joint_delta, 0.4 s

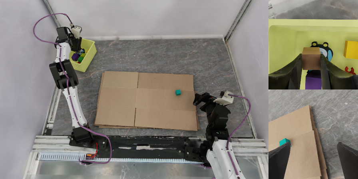R joints 2 34 7 13 3 23, 275 -288 117, 97 -1 -24, -10 -92 -38, 85. L joints 23 147 131 -30 17 30, 602 522 53, 72 -1 -70, -17 -97 -16, 29. Camera -166 -6 977, 46 10 -88, 13 -99 -4

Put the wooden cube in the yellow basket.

L500497499495506501471
